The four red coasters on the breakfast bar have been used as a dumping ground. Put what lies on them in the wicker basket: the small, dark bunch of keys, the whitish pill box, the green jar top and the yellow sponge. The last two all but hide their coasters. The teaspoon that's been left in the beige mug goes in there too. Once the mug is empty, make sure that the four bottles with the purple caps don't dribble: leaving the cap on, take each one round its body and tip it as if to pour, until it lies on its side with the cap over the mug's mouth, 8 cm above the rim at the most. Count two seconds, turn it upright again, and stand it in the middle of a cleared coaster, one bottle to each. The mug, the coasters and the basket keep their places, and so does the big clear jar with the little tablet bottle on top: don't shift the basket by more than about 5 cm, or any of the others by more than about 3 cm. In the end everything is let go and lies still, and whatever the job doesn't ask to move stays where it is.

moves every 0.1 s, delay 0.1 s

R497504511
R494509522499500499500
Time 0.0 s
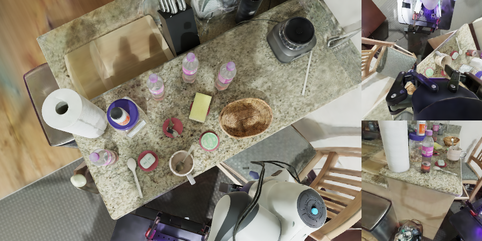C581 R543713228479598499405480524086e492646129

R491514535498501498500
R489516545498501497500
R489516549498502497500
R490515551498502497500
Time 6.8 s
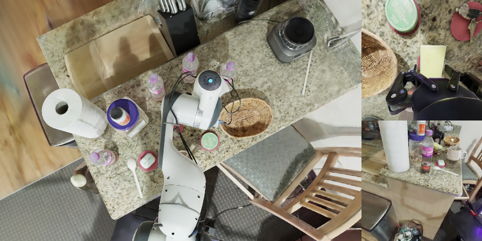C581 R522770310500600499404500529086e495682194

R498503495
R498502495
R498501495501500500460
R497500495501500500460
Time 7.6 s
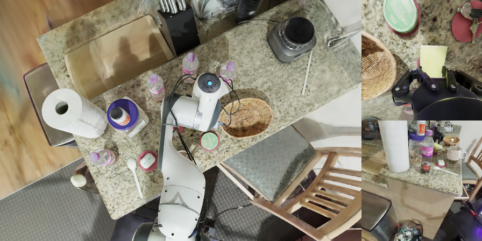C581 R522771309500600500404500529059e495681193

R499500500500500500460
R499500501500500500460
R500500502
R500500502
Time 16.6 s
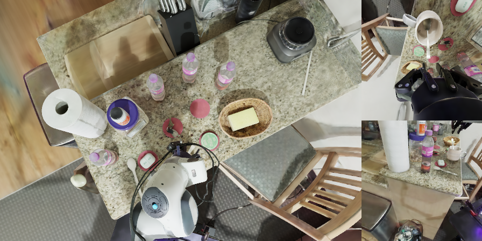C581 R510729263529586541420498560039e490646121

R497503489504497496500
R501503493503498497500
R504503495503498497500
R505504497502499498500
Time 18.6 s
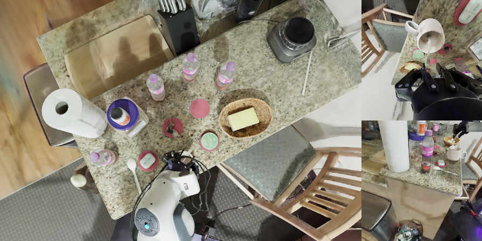C581 R507733258531582548416500554039e489647114

R500501501
R500502501
R500502501
R500502501
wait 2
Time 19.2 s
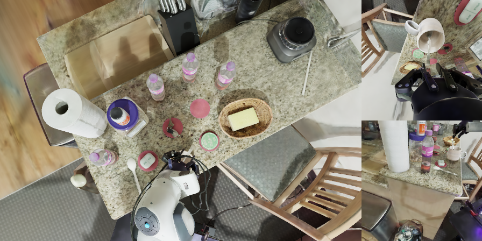C581 R507733258531582548416500554039e489647114

hold
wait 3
R503508503
R505515507
R505515508
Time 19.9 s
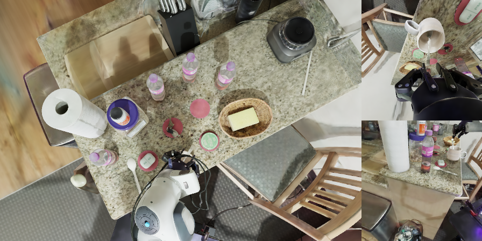C581 R508734258531582548416500554039e489647115

R506517510
R507515511
R508514511
R507512510
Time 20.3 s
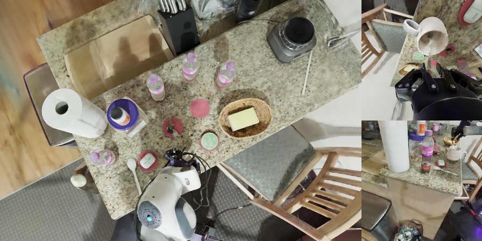C581 R509739260531583547416501554039e489647120

R506510509
R505508509
R504507508
R504506507
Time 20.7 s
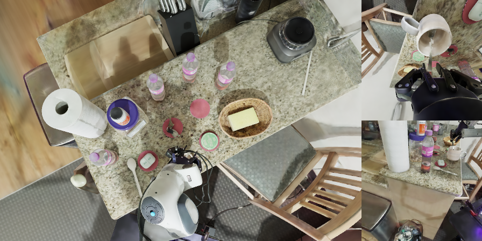C581 R510742262531583547416501554039e489646124

R504505506
R504505506
R503503505
R502502504
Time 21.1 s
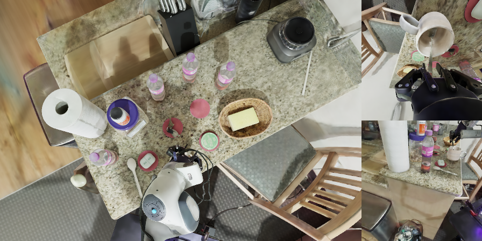C581 R511744263531583547416501554039e489646126

R502501503
R502500502
R502500502502500500460
R502500502502500500460
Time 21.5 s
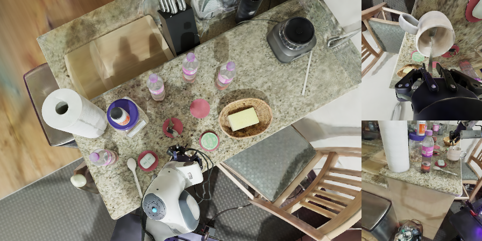C581 R511744264531583547416501554038e489646127

R501501502501500500463
R500501501501500501472
R499501500500500500481
R498501499500500500486
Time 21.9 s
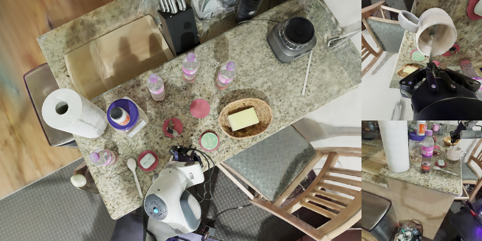C581 R512744264531582548416500554014e489646127

R498501499500500500486
R499501499500500500486
hold
hold
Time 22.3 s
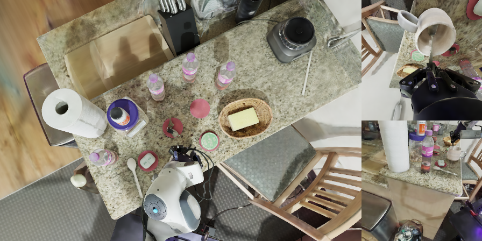C581 R511744264531582548416500554014e489646127

R501491500
R502482502
R503472504
R504465504
R504461502
R502460501
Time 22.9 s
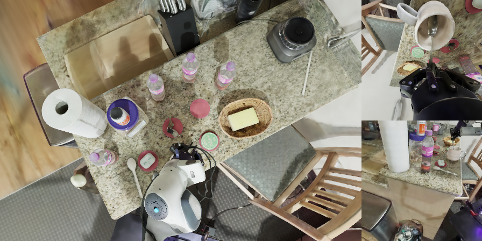C581 R513739267532581549416499555014e489646126

R500461500
R499462500
R499463500497499501490
R500463500497499501490
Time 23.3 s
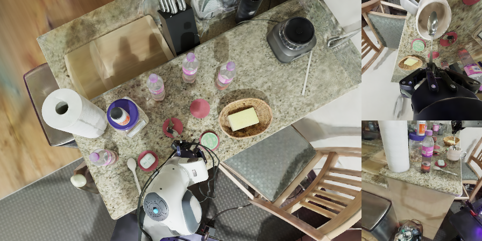C581 R514728268532581550417500555014e489646123

R503466502497500502490
R506470503496501503490
R512478505495503505490
R516485508494505506490
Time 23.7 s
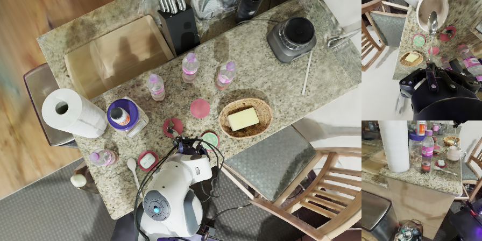C581 R516719270533581548418499557014e489646122

R520491512493507507490
R522496515492508507490
R525499519491509508490
R528500521491510509490
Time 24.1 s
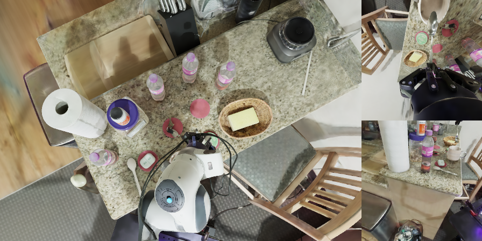C581 R523716271532584543423497564014e490646125

R533501523491511510490
R536502525491513511490
R529501521492510509490
R530503521492510509490
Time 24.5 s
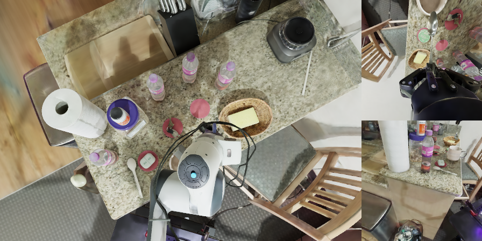C581 R533717275529589534433494574014e491647136

R532504520492511510490
R533504519492511510490
R537505520493511511490
R539507520493512511490
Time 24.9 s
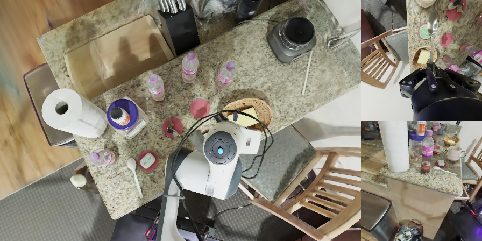C581 R544719280525594524444493583014e492649149

R537507520494511511490
R538508519495512511490
R537509519496512512490
R535508518496511511490
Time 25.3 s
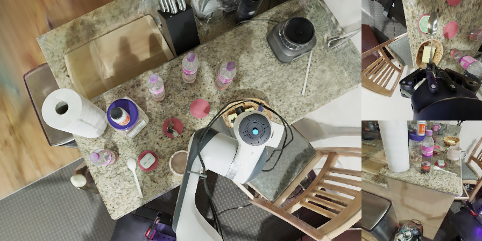C581 R559724283518597516461492592014e496655163

R534511517496512511490
R532514517496512512490
R527514517496512511490
R524519517495513511490
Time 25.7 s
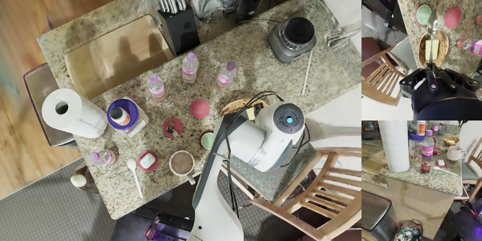C581 R572729285509599511476492597014e503663175

R521524517494514510490
R516523517495512509490
R512527518495511508490
R507528517496509507490
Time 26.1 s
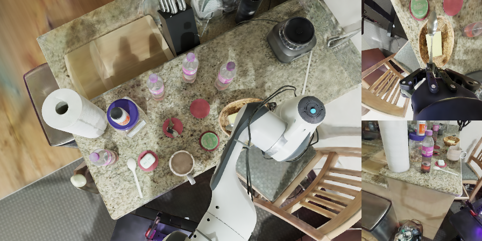C581 R582738286502600505492496600014e511675184

R502523515496507506490
R497519514497504505490
R493514512499502504490
R490510511500501504490
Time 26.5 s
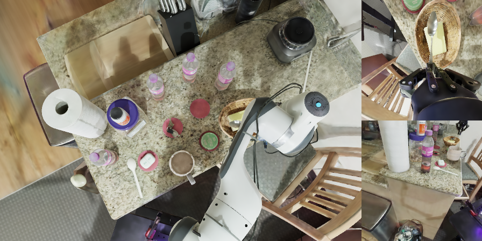C581 R586748288498600500501500600014e517685190

R488506510500500504490
R487500509501499504490
R486498508501499503490
R486498507501498503490
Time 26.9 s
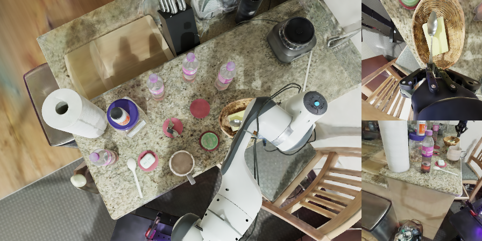C581 R587753288497600499503501600014e519689191

R485499508501498503490
R486502508501498503490
R486503508501498503490
R486502508502498503490
